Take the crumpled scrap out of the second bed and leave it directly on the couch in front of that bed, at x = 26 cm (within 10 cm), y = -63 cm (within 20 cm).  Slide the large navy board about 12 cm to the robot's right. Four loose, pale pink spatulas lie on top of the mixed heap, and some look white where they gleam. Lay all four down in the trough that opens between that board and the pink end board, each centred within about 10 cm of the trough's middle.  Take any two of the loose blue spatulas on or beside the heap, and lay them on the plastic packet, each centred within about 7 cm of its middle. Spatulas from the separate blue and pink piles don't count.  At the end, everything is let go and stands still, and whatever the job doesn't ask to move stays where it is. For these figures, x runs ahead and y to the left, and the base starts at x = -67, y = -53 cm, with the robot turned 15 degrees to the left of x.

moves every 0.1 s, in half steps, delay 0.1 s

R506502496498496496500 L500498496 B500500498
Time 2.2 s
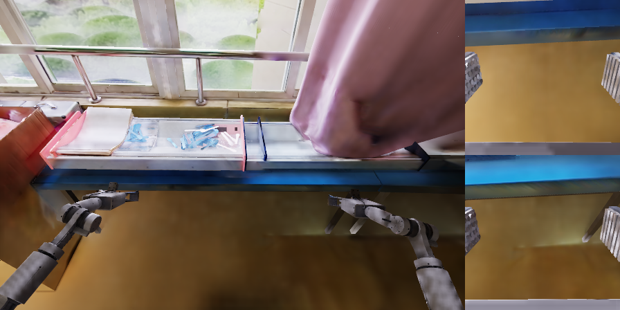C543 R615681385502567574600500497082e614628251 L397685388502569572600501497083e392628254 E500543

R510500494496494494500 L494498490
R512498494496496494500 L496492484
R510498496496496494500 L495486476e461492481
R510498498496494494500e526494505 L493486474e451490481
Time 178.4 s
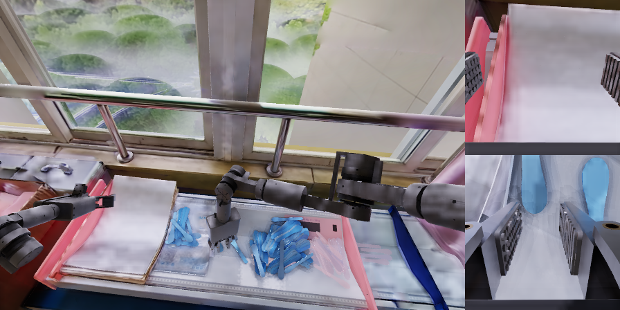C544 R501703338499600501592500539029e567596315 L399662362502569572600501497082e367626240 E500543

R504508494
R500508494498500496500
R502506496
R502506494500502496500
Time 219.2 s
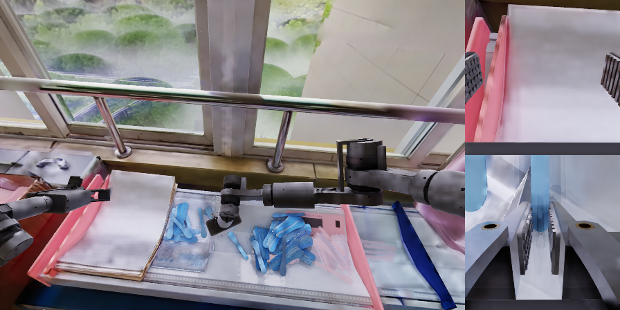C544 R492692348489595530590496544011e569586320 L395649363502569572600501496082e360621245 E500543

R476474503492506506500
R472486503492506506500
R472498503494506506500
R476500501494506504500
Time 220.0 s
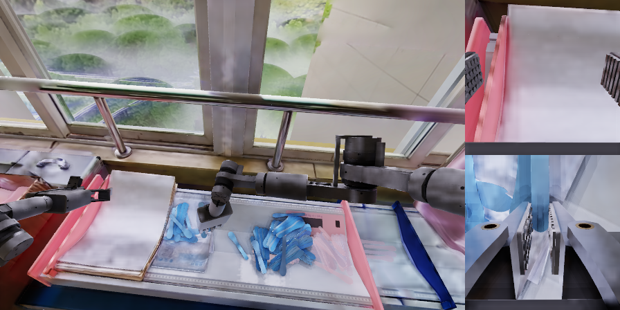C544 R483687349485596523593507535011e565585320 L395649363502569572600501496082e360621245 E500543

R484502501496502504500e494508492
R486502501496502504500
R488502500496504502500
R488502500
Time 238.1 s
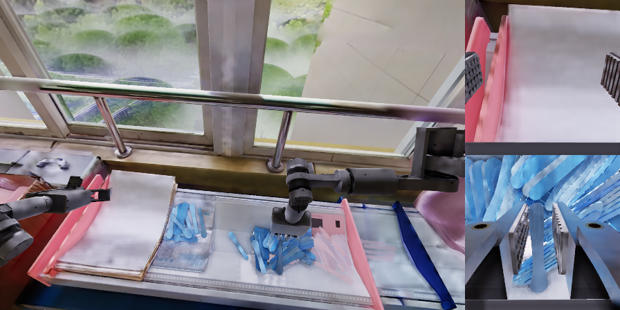C544 R547673336510597522598494484018e611583327 L395649363502569572600501496082e360621245 E500543

R547454468
R539476476500500502500
R525488485
R523490485
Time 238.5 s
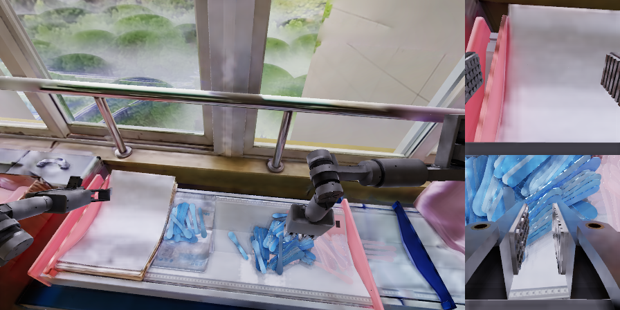C544 R555663331508597522599496485018e619577329 L395649363502569572600501496082e360621245 E500543

R521490485
R521492487
R521490487500498502500
R521490485e524476503
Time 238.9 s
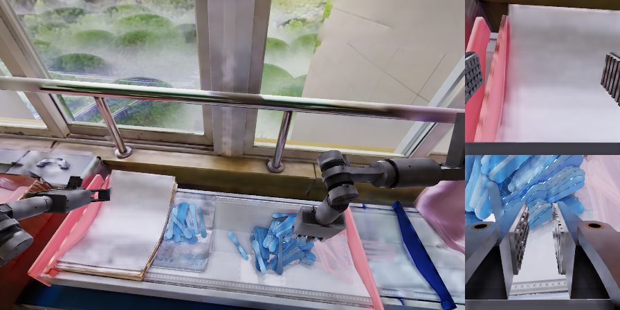C544 R559661328507597522599496485018e623575328 L395649363502569572600501496082e360621245 E500543

R523490485e518472505
R524488489
R522490489
R521492485498500502500
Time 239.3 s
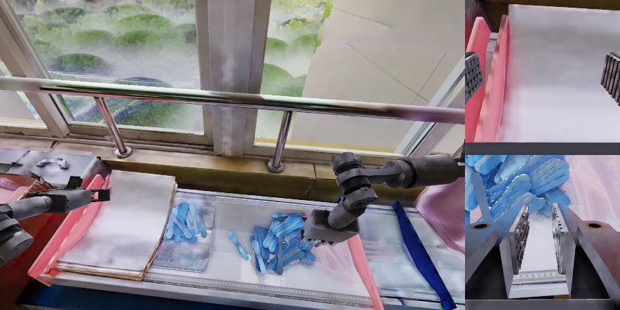C544 R563659325507597522599497485018e627570329 L395649363502569572600501496082e360621245 E500543

R521492485e513442514
R523490487e489396532
R524486493
R524486493
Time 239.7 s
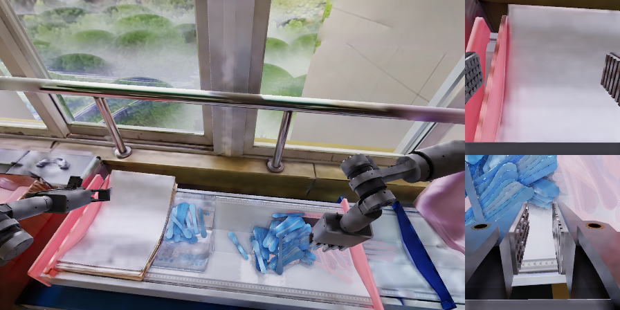C544 R568657321505598521599498485018e626554332 L395649363502569572600501496082e360621245 E500543

R524488491e455378522
R524488491502498500500e441374516
R524486493
R524486493
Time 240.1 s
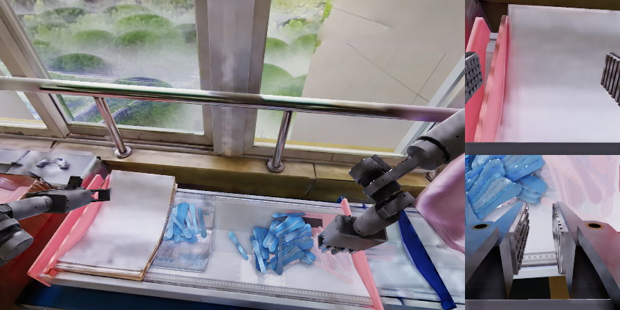C544 R572655318504598521599499484018e616532335 L395649363502569572600501496082e360621245 E500543

R524486495502496500500
R522486493
R526484497502496496500e464470503
R522488493e543522526 Le515442465
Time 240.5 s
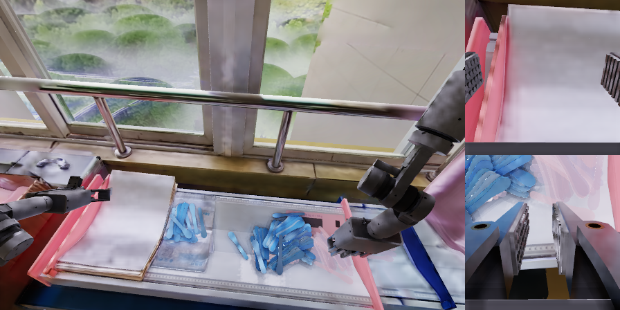C544 R577653315504598520599499485018e592510333 L395648363502569572600501496082e360620245 E500543

R519490485e551526528 Le515436465
R515490485500498502500e549524522 Le515440469
R513490485e498498510 L500508498e511460476
R512492488e498500508 L500514498e511466478
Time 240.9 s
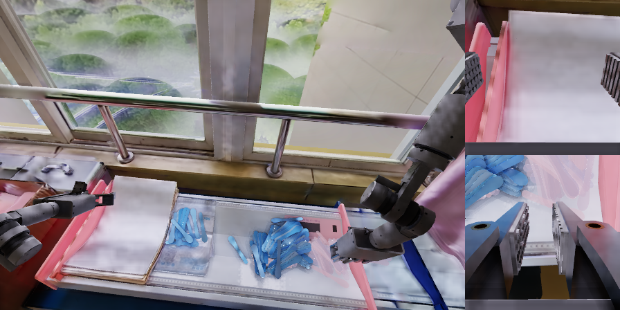C544 R585665314504598521599499487018e601525338 L400660363502569572600501496082e367625241 E500543

R512492492 L500516498
R510494490 L500518498
R510494494e490496502 L502518500
R510494490 L500514498
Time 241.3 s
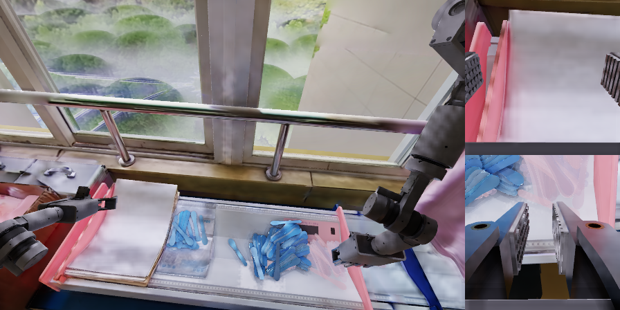C543 R583663313503598520599499486018e596524339 L396659365502569572600501496082e363619240 E500543

R508494496 L500512500
R508494492e530508505 L500508498
R508494496e526506505 L500508500
R508494492 L500506500
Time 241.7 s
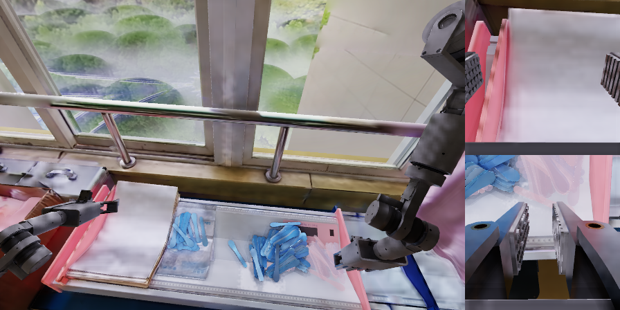C543 R584666311504598520599499488018e595528338 L394664361502569572600501497082e364620235 E500543

R508494496 L502508502
R508496492500500502500e528506503 L500506500
R508496494 L500506498
R510494494 L500506498
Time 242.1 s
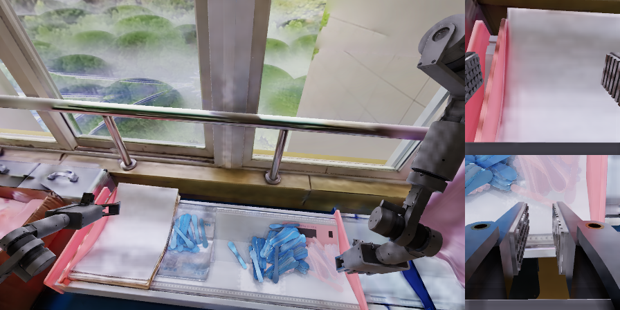C544 R588669311503598520599500485018e599533340 L397668366503569572600501495082e366621239 E500543

R508494496 L500508500
R508494494e528504501 L500506500
R506496496 L500504500
Re522504501 L500506500
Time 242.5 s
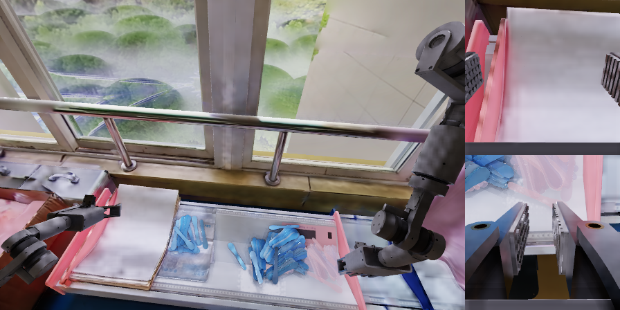C544 R587670307503598520599500486018e597534337 L394670360502569572600501496082e364621233 E500543

Re530508501 L500506500
Re534508501
Re534508501
Re534508501
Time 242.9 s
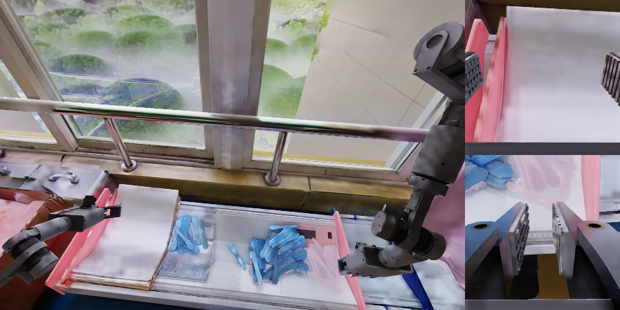C544 R587670307503598520599500487018e596534337 L394671360502569572600501496082e365621233 E500543

Re534508501
Re534508501
Re534508501
Re534508501
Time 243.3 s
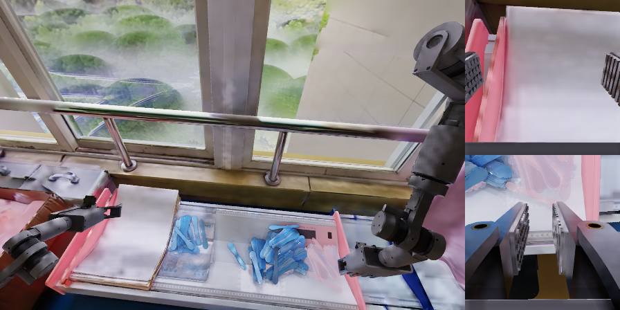C544 R587670307503598520599500487018e596534337 L394671360502569572600501496082e365621232 E500543

Re534508501
Re534508501
Re534508501
Re534508501
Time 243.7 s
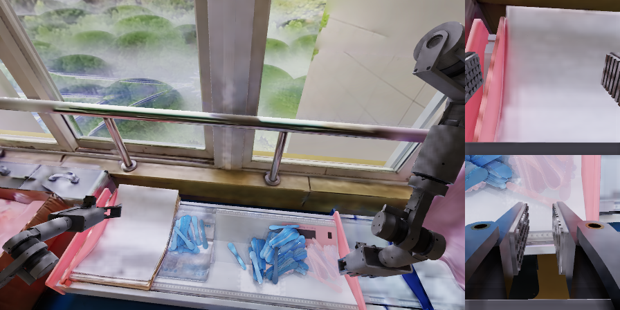C544 R587670307503598520599500487018e596534337 L394671360502569572600501496082e365621232 E500543

Re534508501
Re534508501
Re534510501
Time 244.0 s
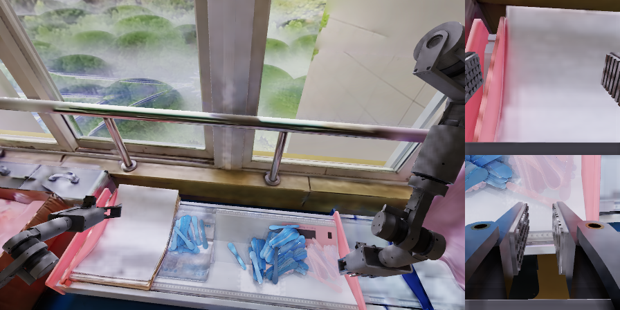C544 R587670307503598520599500487018e596534337 L394671360502569572600501496082e365621232 E500543

done
